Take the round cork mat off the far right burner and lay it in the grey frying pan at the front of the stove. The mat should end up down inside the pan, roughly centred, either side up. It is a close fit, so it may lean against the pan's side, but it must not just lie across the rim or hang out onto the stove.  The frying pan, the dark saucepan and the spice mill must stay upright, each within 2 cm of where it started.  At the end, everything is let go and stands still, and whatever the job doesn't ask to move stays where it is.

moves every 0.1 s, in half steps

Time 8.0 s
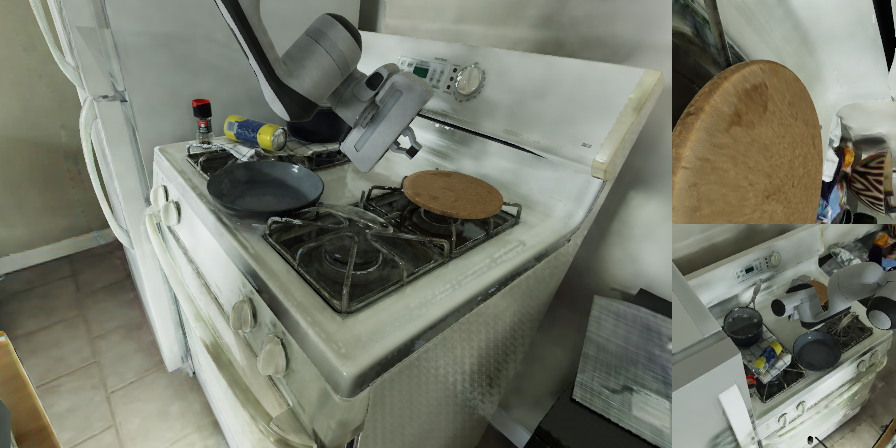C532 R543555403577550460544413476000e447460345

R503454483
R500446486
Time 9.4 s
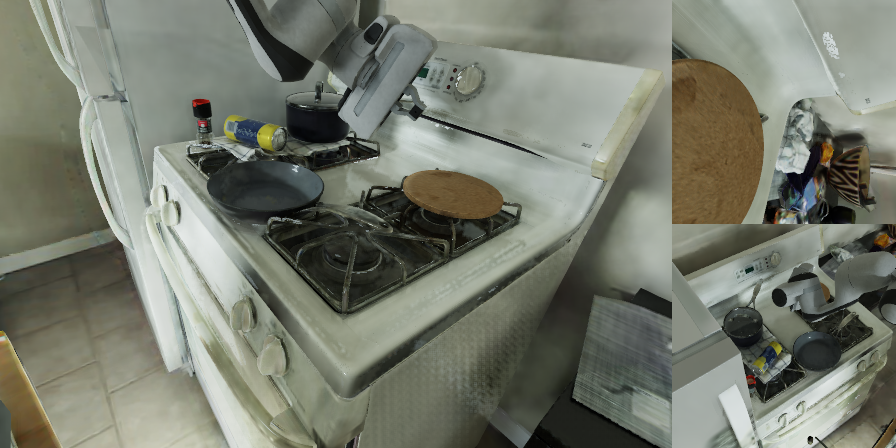C532 R541537401578548459542412477000e442449340

R494496494
hold
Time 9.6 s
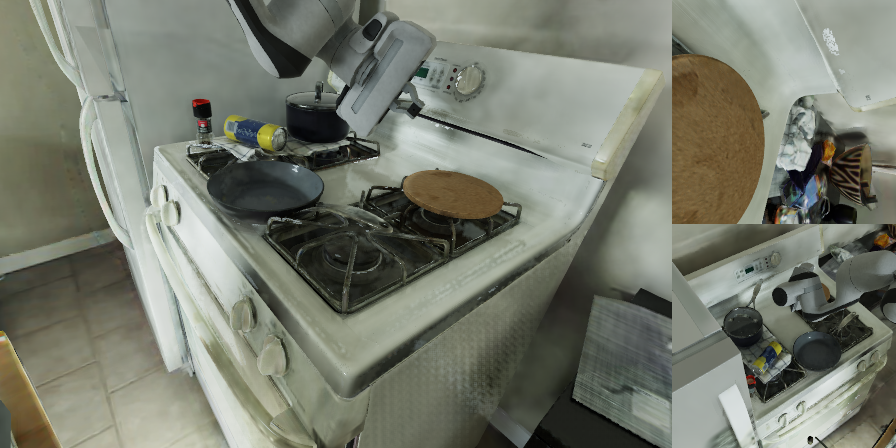C532 R540536401577549459544413477000e441447339

hold
R504506502
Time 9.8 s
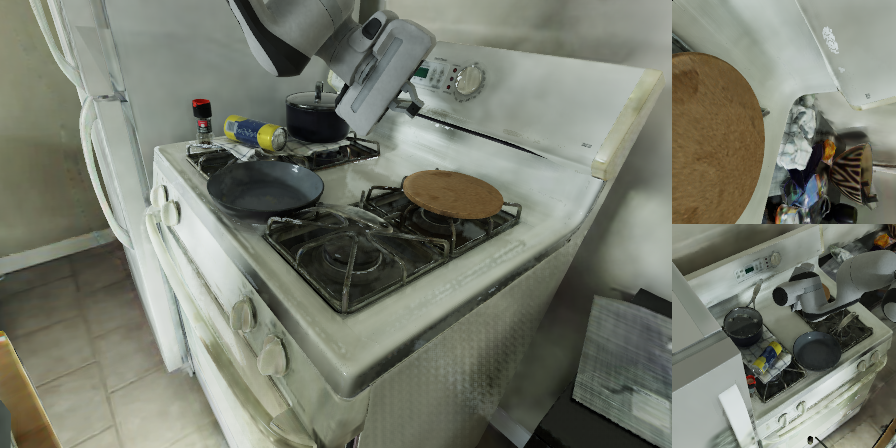C532 R540535400577550459544413477000e441447339

R504506502
R505504504
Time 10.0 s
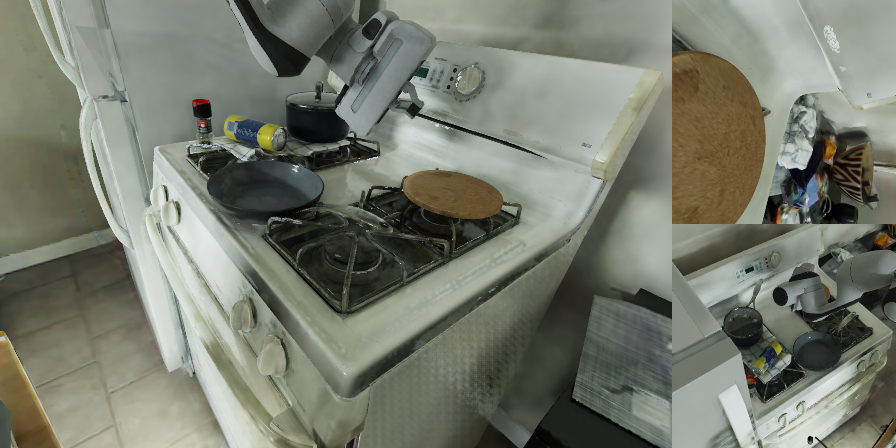C532 R540536400576550459544413477000e441447339

R505504504
R505504504
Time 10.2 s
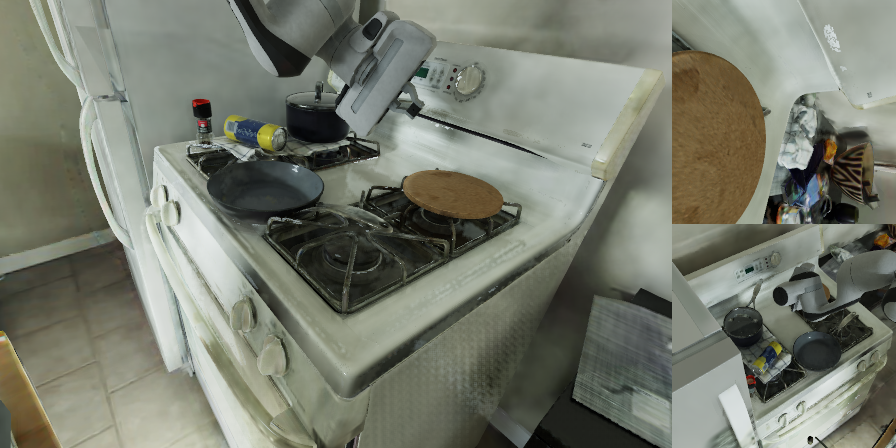C532 R540536400576550459544413477000e441447339

R503504505
R503504505
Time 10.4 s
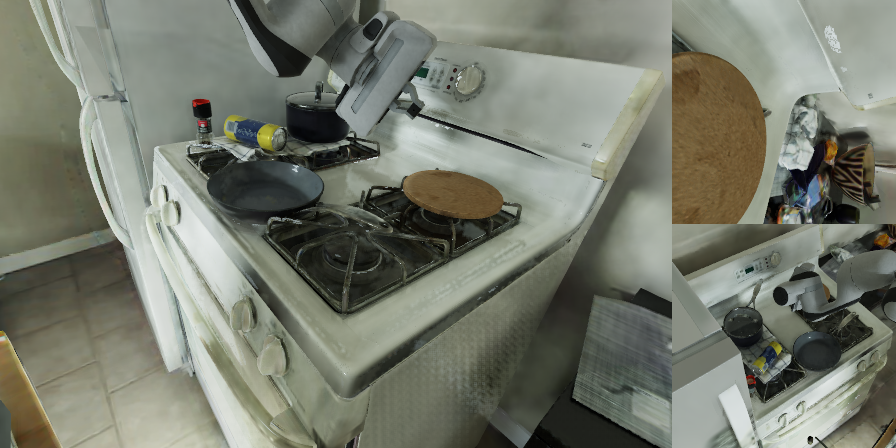C532 R540536400576550459544414477000e441447339

R503502505
R502502503
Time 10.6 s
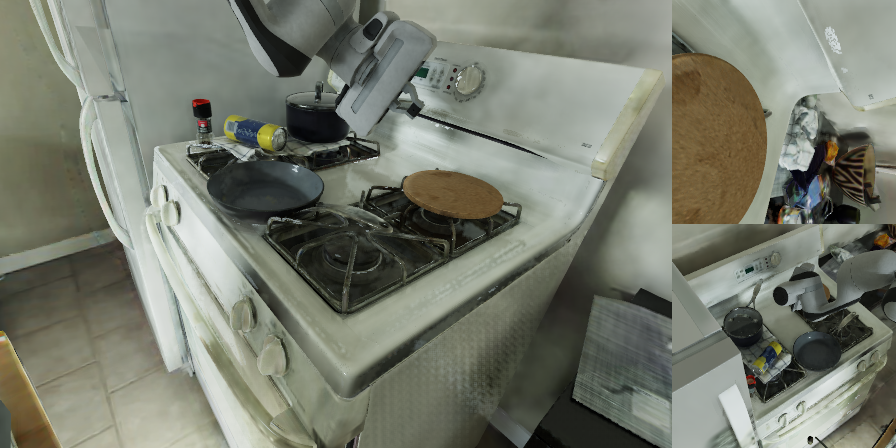C532 R540536400576550460545414477000e441447339

R502502503
R504502502
R504502502
R504502502
R504502502
R504502502
R504500502
R504500502
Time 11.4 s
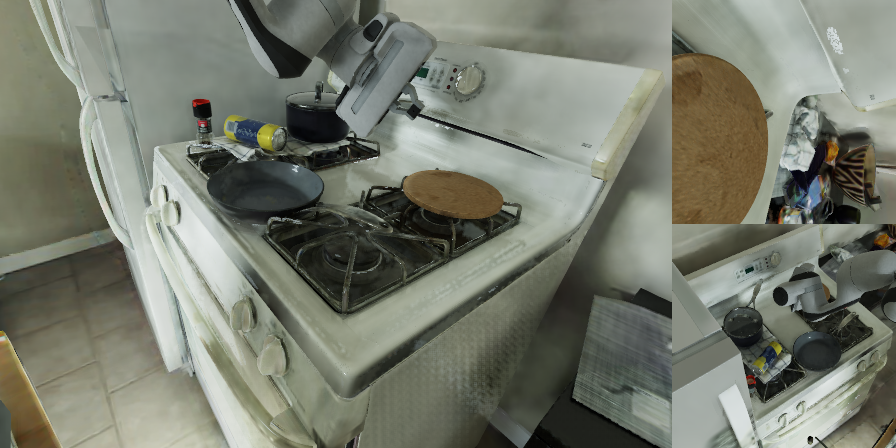C532 R540536401576550460545414477000e442447339

hold
hold
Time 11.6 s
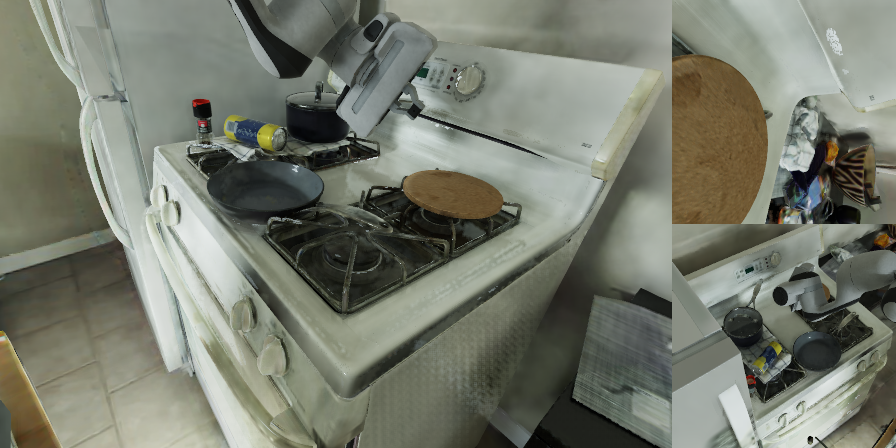C532 R540536401577550460544414477000e442447339

hold
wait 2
R498516504504500509540
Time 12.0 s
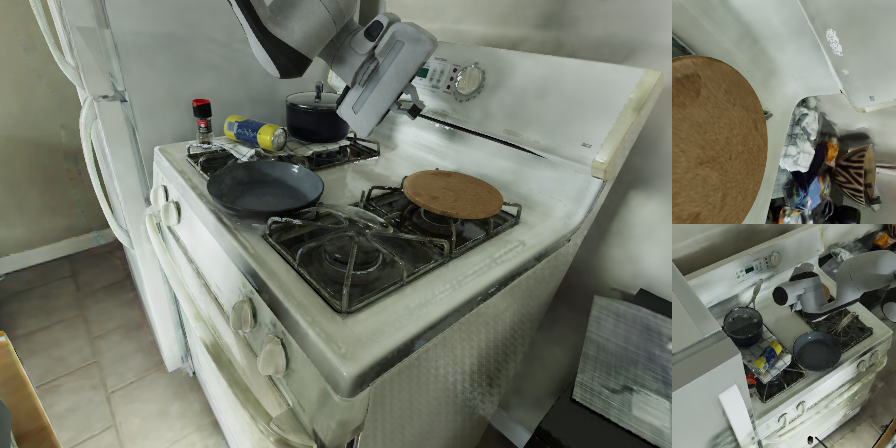C532 R540536401576550460545414476004e442447339

R496534508509500518540
R493550512513502527540
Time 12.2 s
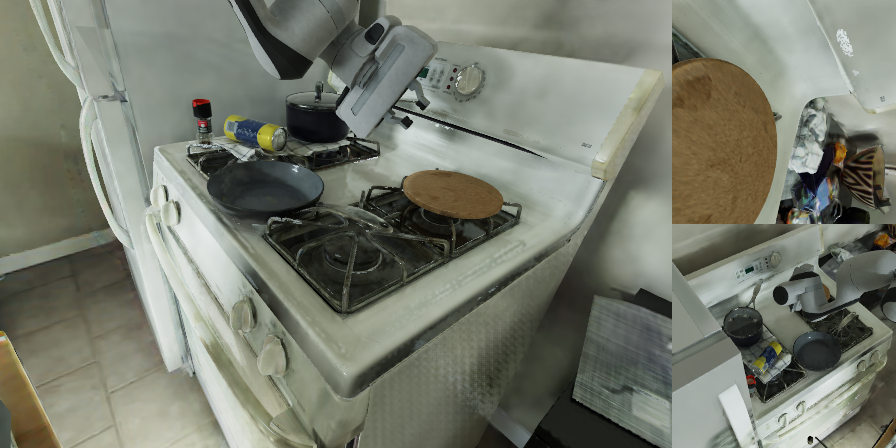C532 R540539401574554461548416474037e443448339

R493558514515502533540
R493560519516500535533
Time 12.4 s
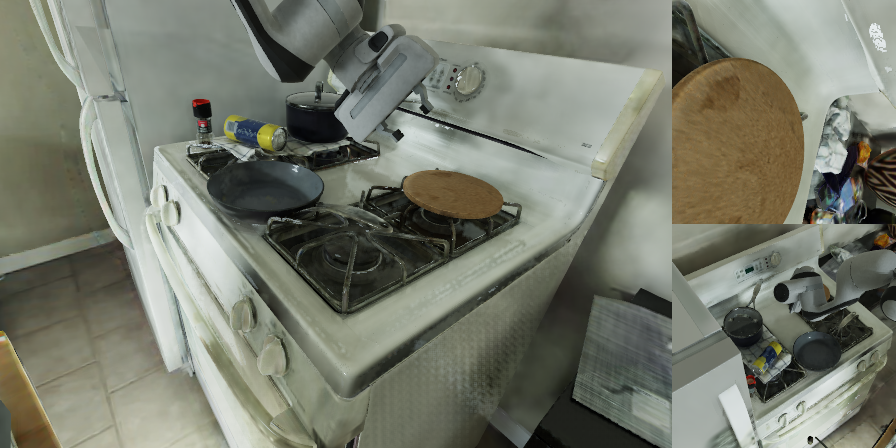C532 R539543402570562463554421470067e445449338

R493558519516500535520
R493558519516500535500
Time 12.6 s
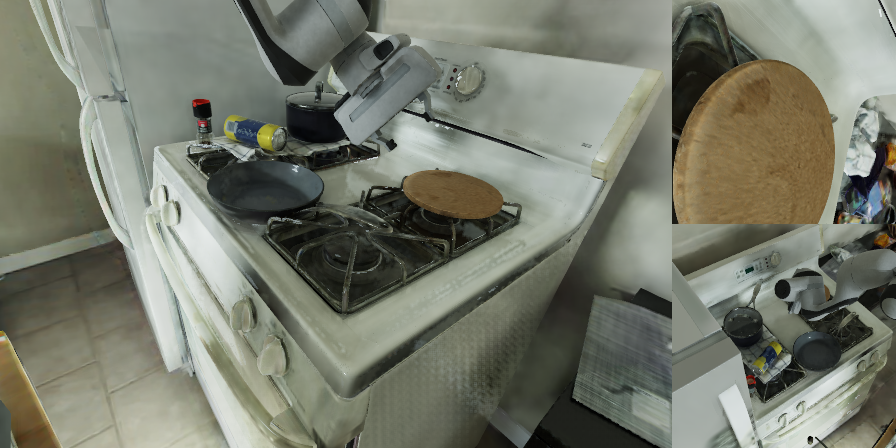C532 R539548403564569466560427467077e447451338

R492558520517500537500
R505558511512498526500
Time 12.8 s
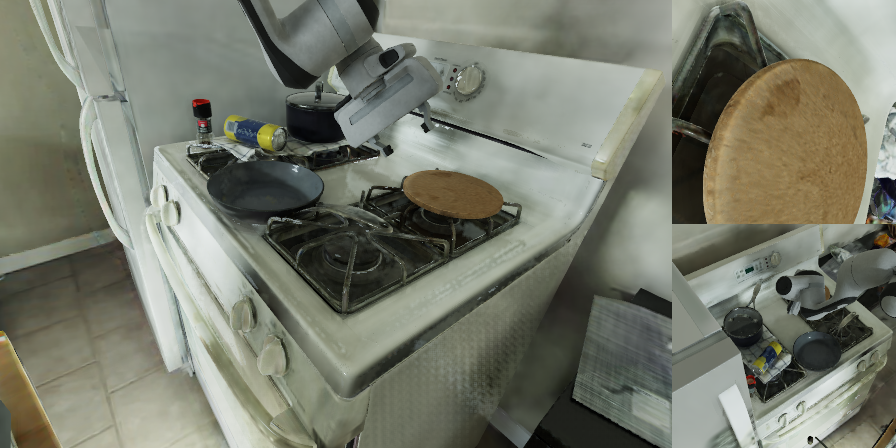C532 R539552404558575469565434463077e449452337

R517556501507498517500
R528560491501498509500
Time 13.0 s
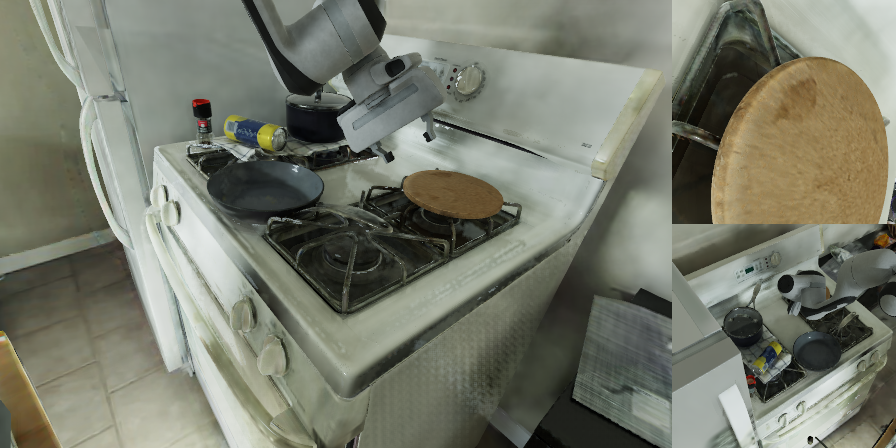C532 R541556403556577470567437462077e452455337

R534566487500498507500
R536566488
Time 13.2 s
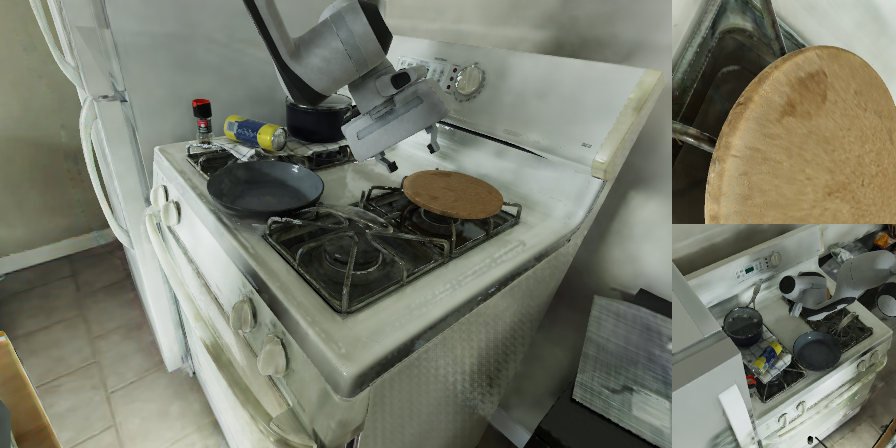C532 R543560402555578470568438462077e454457337

R538562489
R537554490
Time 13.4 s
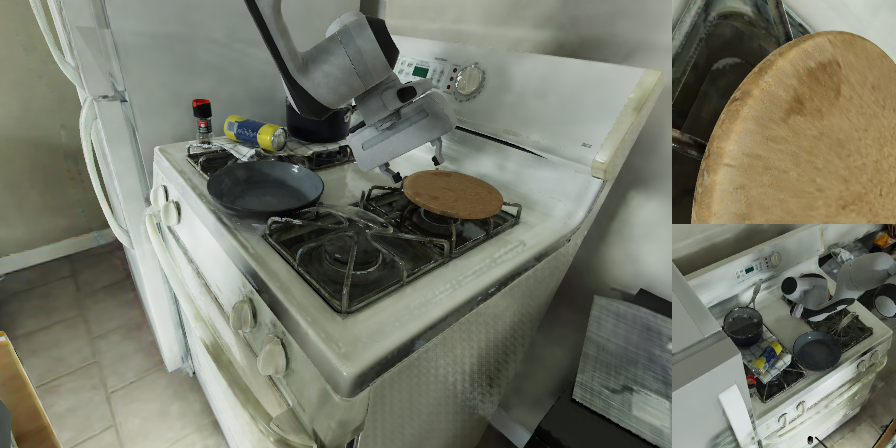C532 R545564401554579470569438462077e455460337

R533546492
R526534495
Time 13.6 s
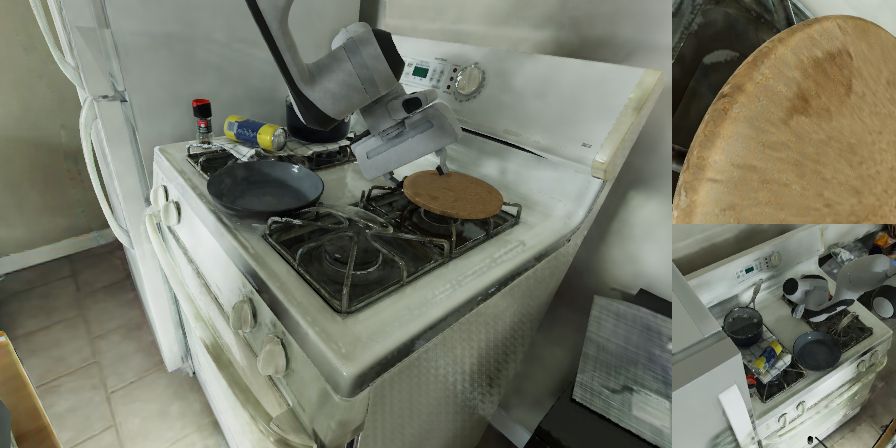C532 R547568399554579470569439461077e457463337

R521526498
R519516499
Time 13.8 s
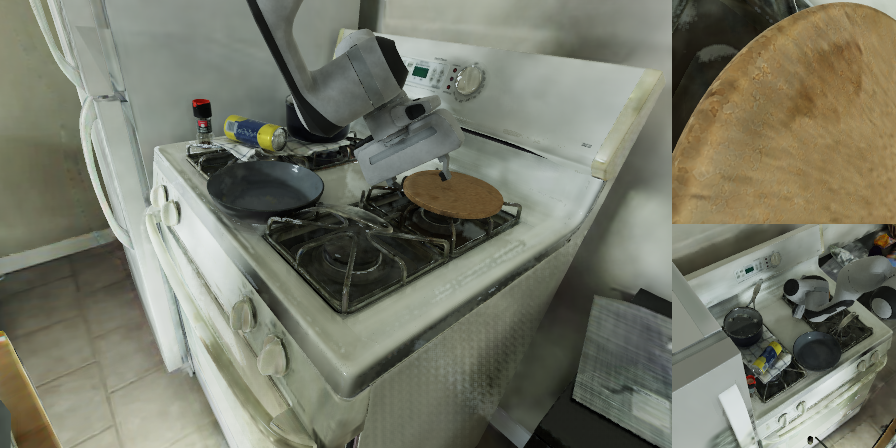C532 R549571398553579470569439461077e458466338

R519510499
R516506499500496500493
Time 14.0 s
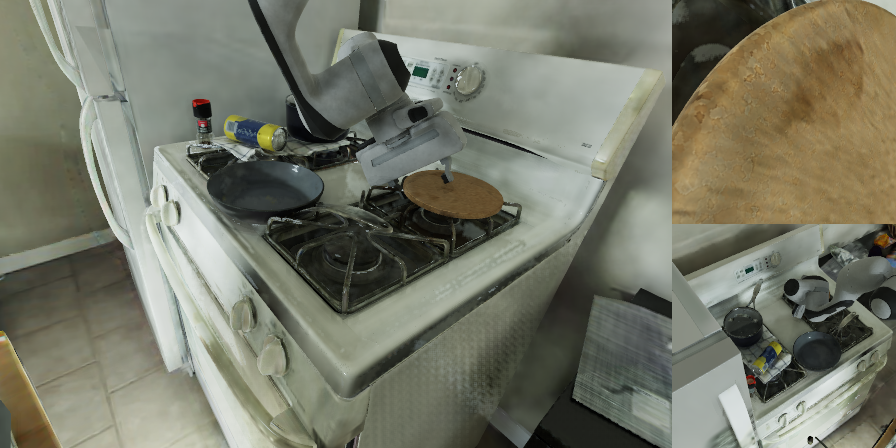C532 R550571398554579470569439461075e459467338

R513506498500496500493
R504498502498496501483
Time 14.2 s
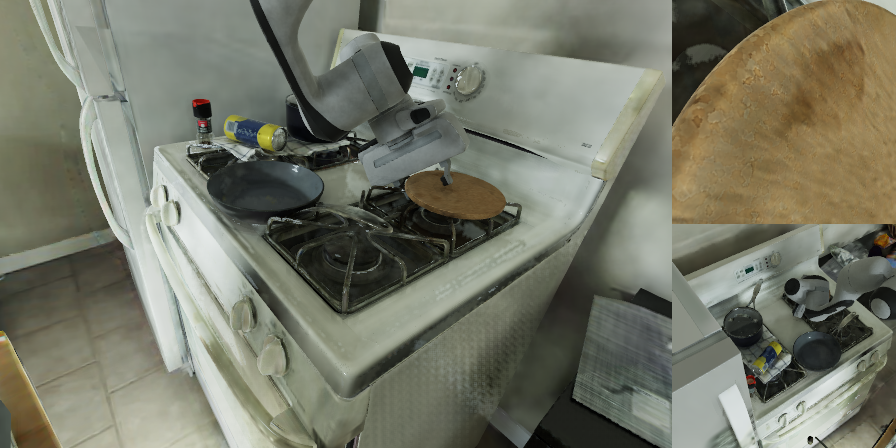C532 R551572398554579471569439461064e459467337

R494492506497496499492
R488482511495496496479
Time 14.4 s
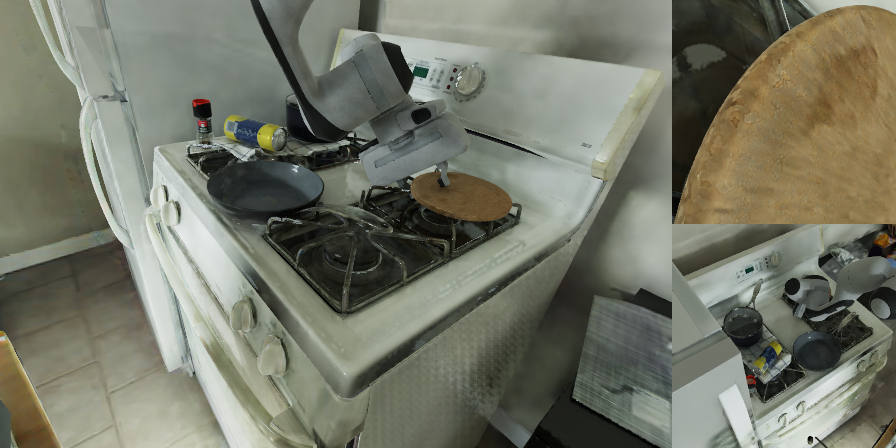C532 R552572398554579471569439461049e459467337

R483476511492496491493
R481464511489496483479
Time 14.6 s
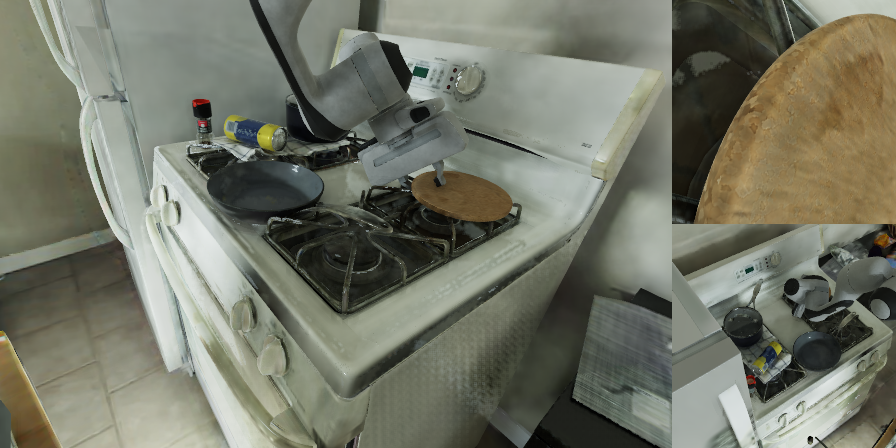C532 R551571399555578471569438462037e459467338

R481452508484498477490
R484442501483500471481
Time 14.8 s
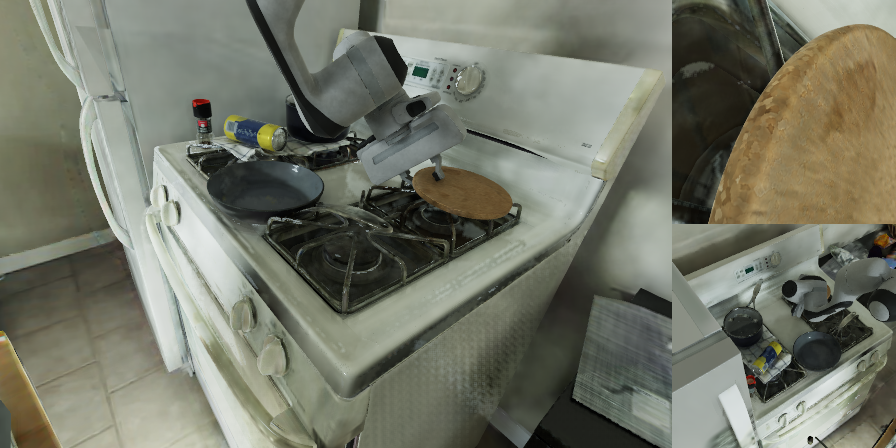C532 R552568400560574469565433465029e457466339

R483444497482502469486
R484450491482502469486
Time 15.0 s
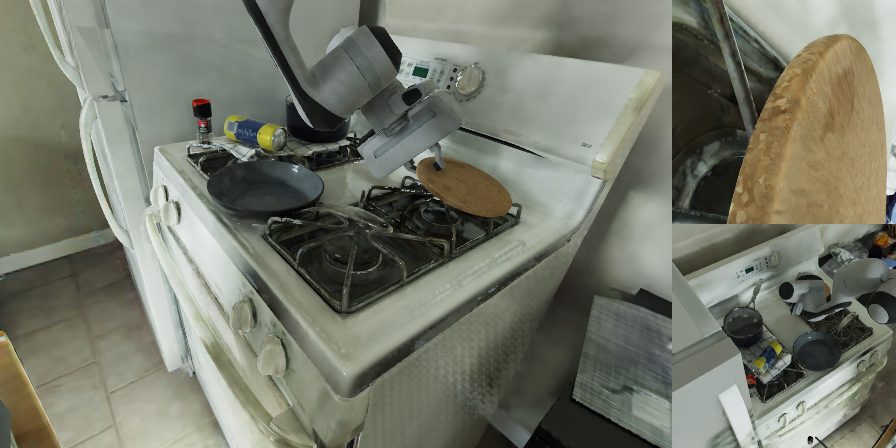C532 R552564401564569467561428467023e455465341

R484456487483502471490
R484458484483500471481
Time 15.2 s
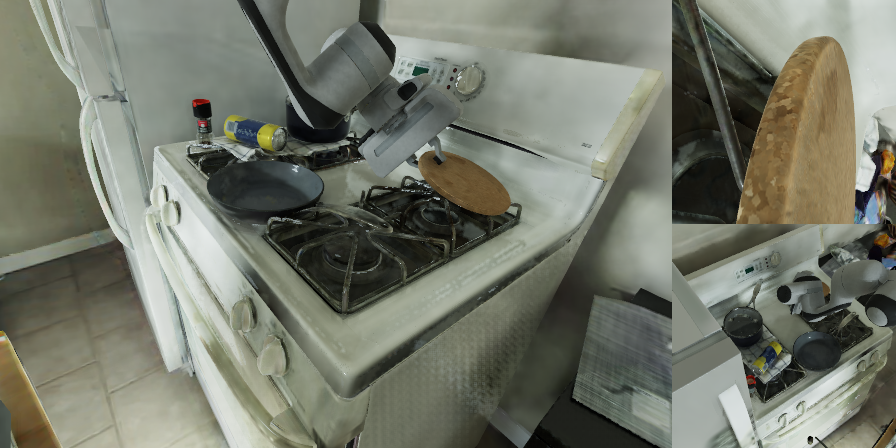C532 R553560401569563464555422470018e453465342

R488456482482500469483
R489458481487502477484
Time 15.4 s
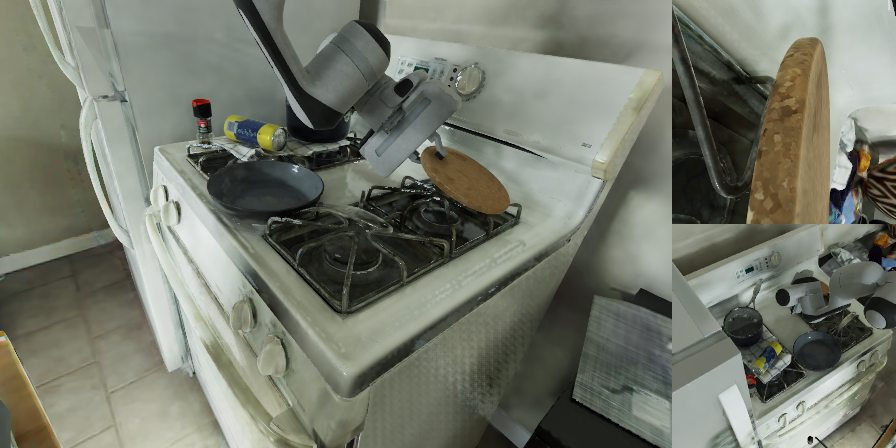C532 R553558400573556462550417474015e451465344

R491458479491502487486
R489452481494502492487
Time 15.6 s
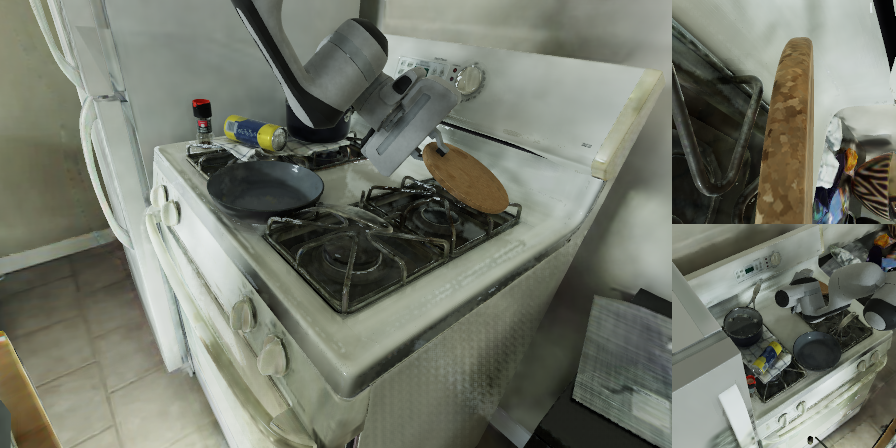C532 R554555400575552460546415475012e450464345

R488442482497502495488
R480430484498500497488
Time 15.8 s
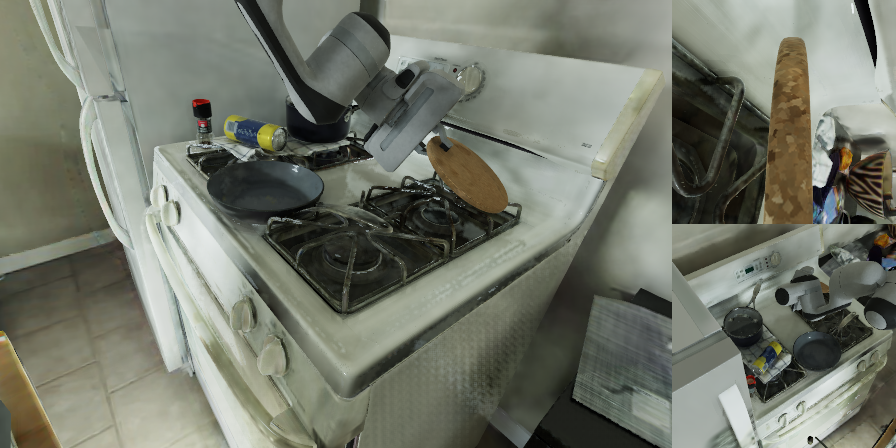C532 R555552400576551460545414475011e449463344

R471420486
R461412485
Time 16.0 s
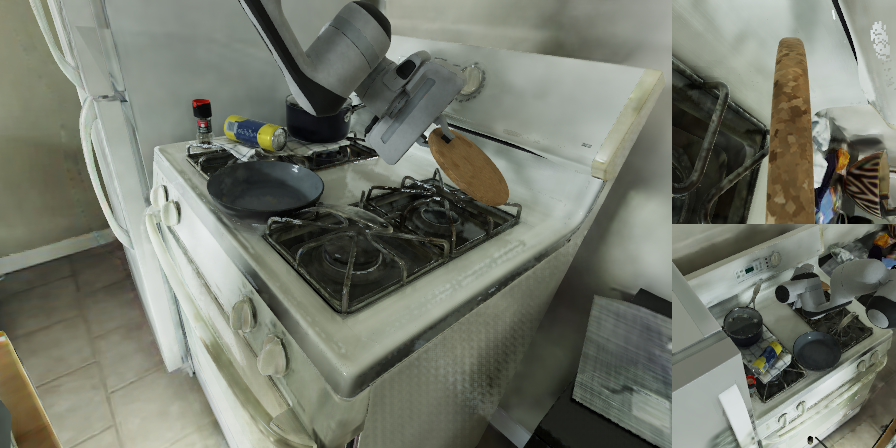C532 R555549400576551460544414474011e449461343

R450406483494500499490
R453426481493500500490
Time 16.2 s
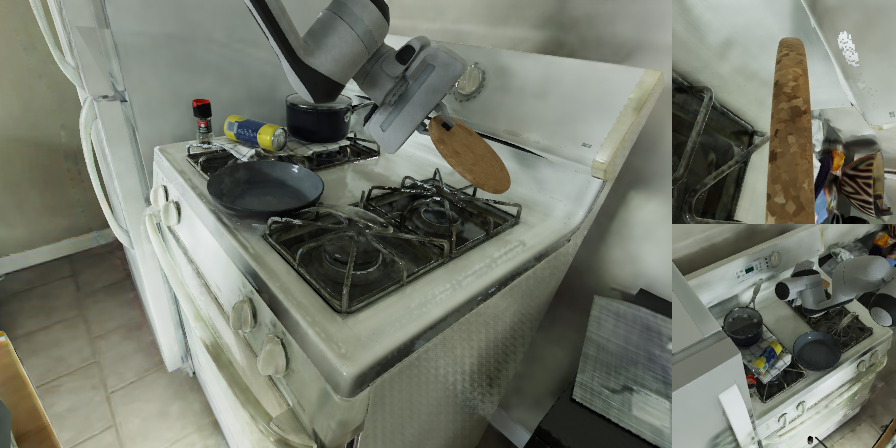C532 R554542400577551461544414474011e447457342

R458450480493500500490
R466472477493502500490
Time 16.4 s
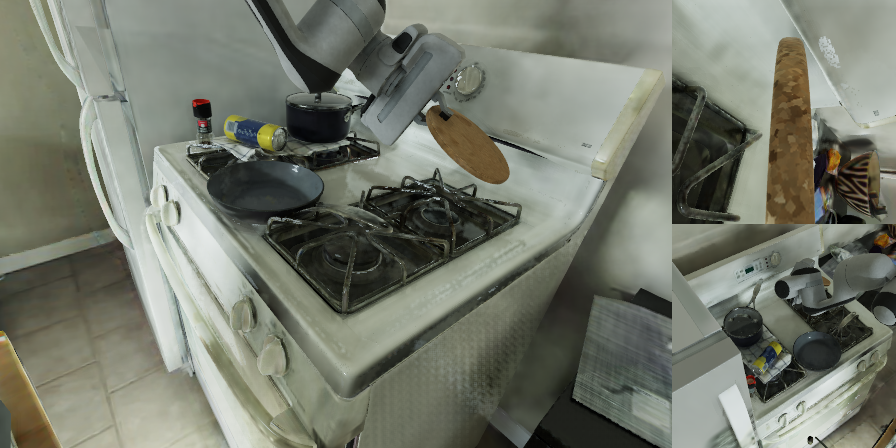C532 R552539400577551461544414474011e446454341

R473484477493502500490
R477486479493502500490
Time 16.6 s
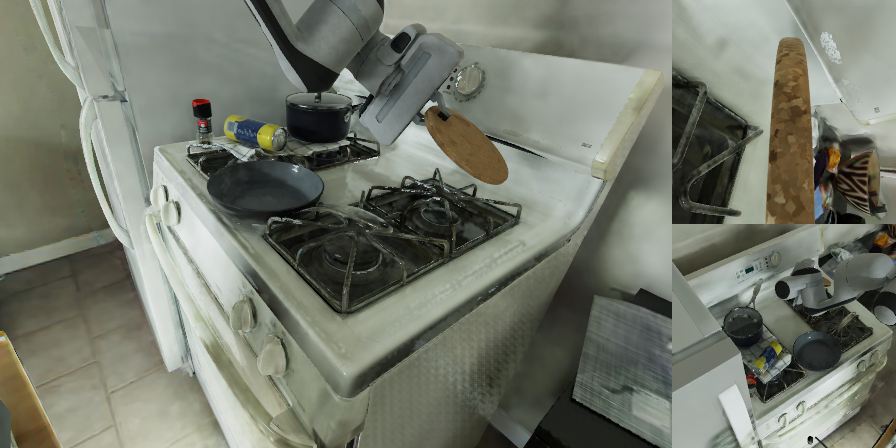C532 R551540400577551460544414474011e445454341

R479484483494502502490
R481482486
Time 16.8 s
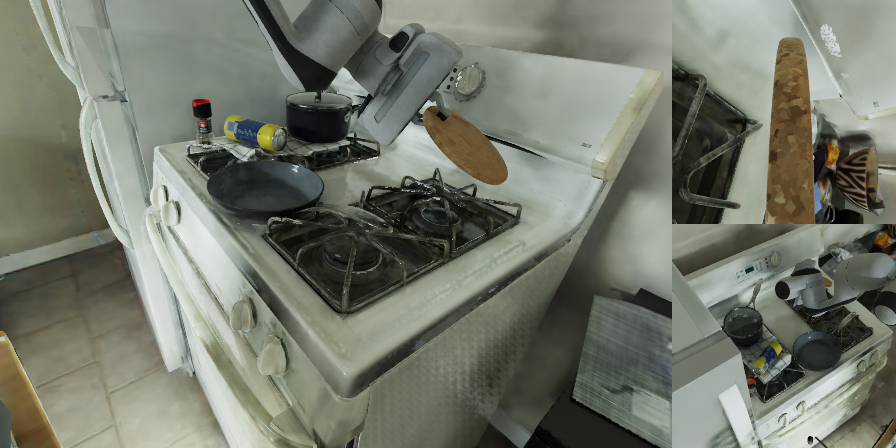C532 R550539399576550459544414475011e445453341

R486486490
R493492493
